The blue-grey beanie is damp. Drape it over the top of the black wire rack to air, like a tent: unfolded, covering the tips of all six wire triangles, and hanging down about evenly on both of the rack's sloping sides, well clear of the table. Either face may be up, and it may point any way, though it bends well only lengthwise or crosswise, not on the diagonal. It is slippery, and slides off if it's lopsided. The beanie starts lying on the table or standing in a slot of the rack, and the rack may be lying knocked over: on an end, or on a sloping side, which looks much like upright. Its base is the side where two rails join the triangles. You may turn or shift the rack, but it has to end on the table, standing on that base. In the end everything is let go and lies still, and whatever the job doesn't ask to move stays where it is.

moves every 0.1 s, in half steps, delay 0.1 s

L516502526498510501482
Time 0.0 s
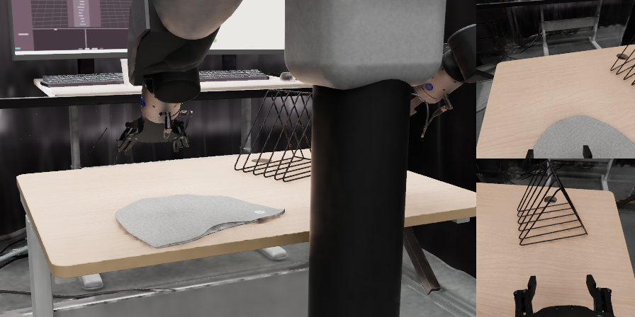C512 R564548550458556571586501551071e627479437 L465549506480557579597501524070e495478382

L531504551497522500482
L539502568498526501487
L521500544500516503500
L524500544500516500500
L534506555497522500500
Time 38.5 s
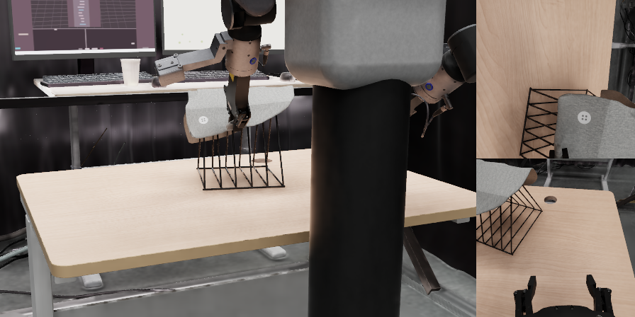C512 R564548550458556571586501551071e627479437 L498548554492581558468443576009e446442501

hold
hold
hold
hold
hold
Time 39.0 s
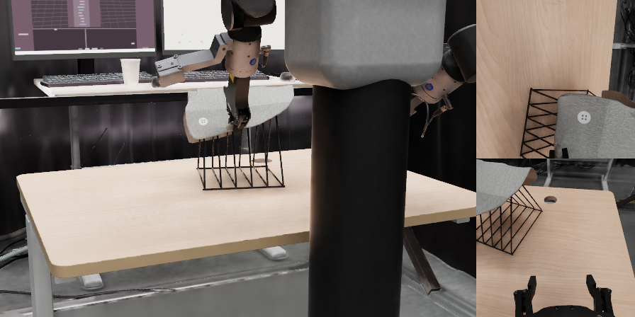C512 R564548550458556571586501551071e627479437 L498549554492582557468444576009e446442501

hold
hold
L500500500500502500527
L500500500500502500527
L500500500499500498522
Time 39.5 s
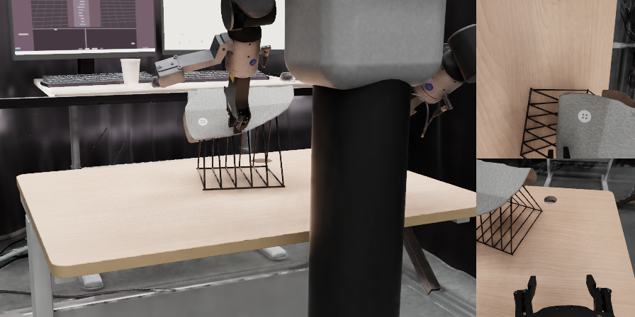C512 R564548550458556571586501551071e627479437 L498549554493582557468444576021e446442501

L500500500500500500506
hold
hold
hold
L502478472
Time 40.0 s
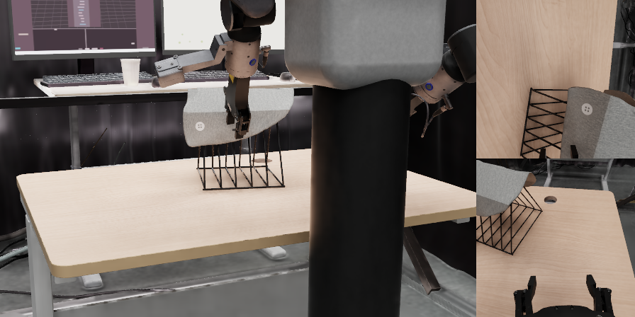C512 R564548550458556571586501551071e627479437 L498549554493582557468444576035e446442500

L505458445
L511446433
L513446432
L508466460
L506488488
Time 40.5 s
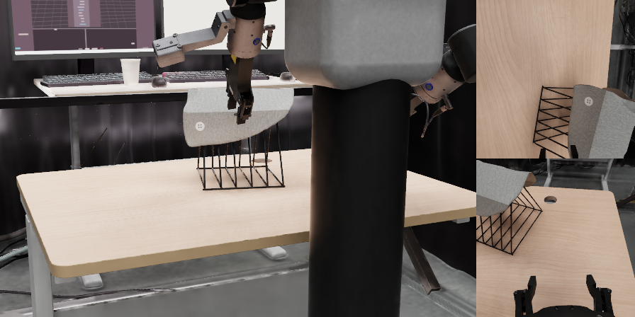C512 R564548550458556571586501551071e627479437 L500539540492582557468444576035e441439496

L500496503
hold
hold
hold
hold
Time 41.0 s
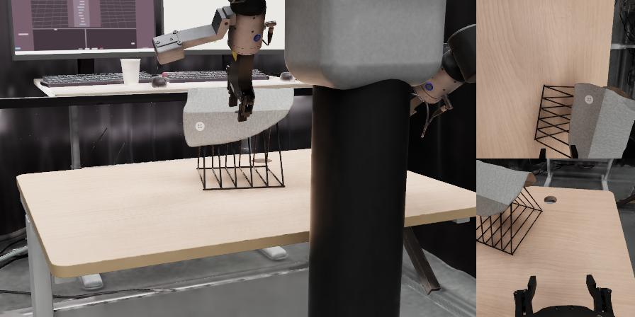C512 R564548550458556571586501551071e627479437 L500538540493582557468444576035e440439496

hold
hold
hold
hold
hold
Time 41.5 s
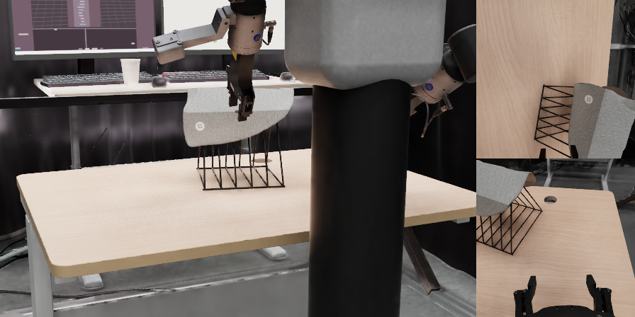C512 R564548550458556571586501551071e627479437 L500538540493582557468444576035e440439496

hold
hold
hold
hold
hold
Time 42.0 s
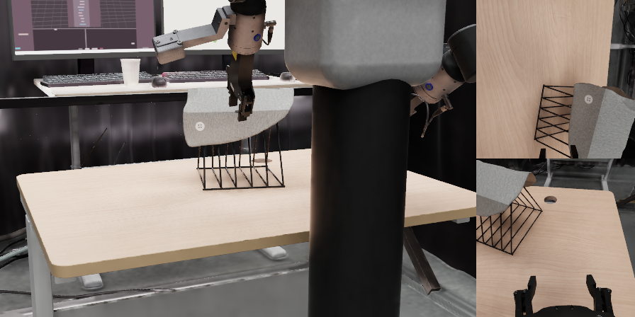C512 R564548550458556571586501551071e627479437 L500538540493582557468444576035e440439496

done
